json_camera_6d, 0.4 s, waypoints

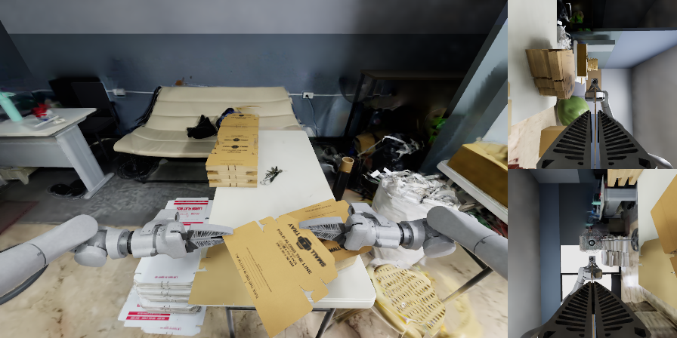R 140 162 574, -100 -5 7, 0 81 59, 1. L -71 177 561, 99 -6 9, 0 -81 -59, 11. Base. Camera 716, 0 -81 -59
{"right": {"position": [0.140, 0.162, 0.574], "rotation": [0.092, -0.587, 0.805, 0.000, 0.808, 0.589], "gripper": 0.001}, "left": {"position": [-0.071, 0.177, 0.561], "rotation": [-0.106, -0.584, 0.805, 0.004, -0.810, -0.587], "gripper": 0.011}, "base": [0.000, 0.000, 0.000]}

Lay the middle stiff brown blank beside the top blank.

{"right": {"position": [0.141, 0.162, 0.575], "rotation": [0.094, -0.586, 0.805, 0.003, 0.809, 0.588], "gripper": 0.000}, "left": {"position": [-0.067, 0.176, 0.558], "rotation": [-0.097, -0.583, 0.806, 0.003, -0.810, -0.586], "gripper": 0.000}, "base": [0.000, 0.000, 0.000]}
